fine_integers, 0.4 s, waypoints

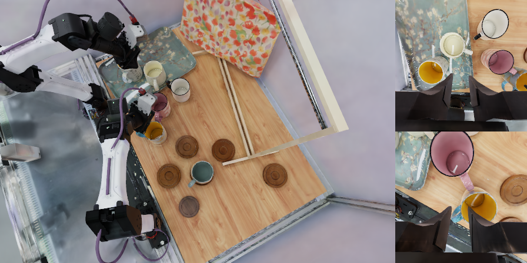R 170 80 153, 47 34 -82, 50 -86 -7, 35. L 243 286 244, 58 1 -81, 1 -100 -1, 35. Camera 253 -221 931, 11 20 -97, 89 -46 0
17004,8043,15336,-27111,-6956,-8276,3464,24285,28608,24360,-29827,-107,-9549,3510

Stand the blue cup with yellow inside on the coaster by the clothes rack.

17336,8852,13128,-26863,-6806,-8398,3375,24280,28611,24349,-29831,-116,-9535,3438
